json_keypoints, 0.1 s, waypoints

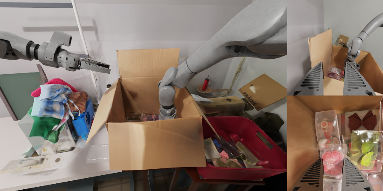R 510 -126 70, 7 -17 -98, 4 99 -16, 62. L 564 198 470, 26 -90 -35, -95 -30 7, 68. Base. Camera 49 27 653, 84 0 -54, 0 -100 -1
{"right": {"points": [502.3, -106.5, 188.3, 508.5, -166.6, 76.9, 512.0, -86.0, 63.6]}, "left": {"points": [533.1, 305.8, 511.9, 522.0, 184.7, 472.5, 605.7, 210.9, 466.6]}, "base": [0.0, 0.0, 0.000]}

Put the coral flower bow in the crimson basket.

{"right": {"points": [502.3, -105.5, 188.2, 509.3, -163.2, 76.8, 512.0, -90.0, 63.9]}, "left": {"points": [533.3, 305.6, 511.4, 520.9, 184.4, 472.6, 605.3, 210.1, 466.2]}, "base": [-0.3, 0.3, 0.000]}
